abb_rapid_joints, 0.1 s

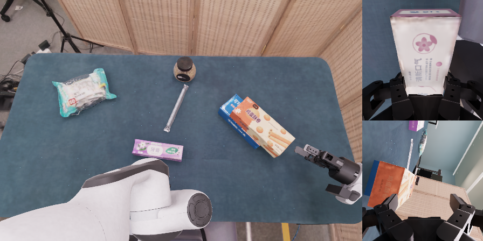R joints -29 30 -20 -128 74 79 49, 438 -384 152, 46 88 -9, -19 19 96, 85. L joints 16 7 -58 -161 36 142 -31, 222 74 34, -2 38 -92, -100 0 2, 52. Camera 241 -5 842, 35 3 -94, 9 -100 0
T_ROB_R: MoveAbsJ [-29.2,30.3,-20.3,-128.2,74.2,78.5,49.1], vmax, fine, tool0;
T_ROB_R: g_MoveTo 84.6;
T_ROB_L: MoveAbsJ [15.9,7.0,-58.4,-161.0,35.9,141.8,-31.0], vmax, fine, tool0;
T_ROB_L: g_MoveTo 51.8;

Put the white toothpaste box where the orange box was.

T_ROB_R: MoveAbsJ [-24.1,25.4,-20.1,-127.2,68.4,82.5,44.8], vmax, fine, tool0;
T_ROB_R: g_MoveTo 85.0;
T_ROB_L: MoveAbsJ [14.8,-11.9,-60.8,-165.1,10.4,141.6,-8.4], vmax, fine, tool0;
T_ROB_L: g_MoveTo 12.0;
